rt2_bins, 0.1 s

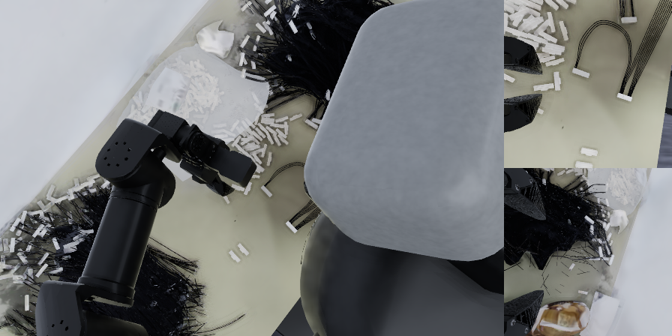R 264 -447 245, 52 20 -83, 37 -93 0, 92. L 254 41 32, -41 -6 -91, -16 99 0, 25. Camera 145 116 937, 11 -13 -99, -78 -62 0

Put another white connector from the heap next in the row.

0 128 128 128 128 128 128 0 127 128 123 128 128 138 197
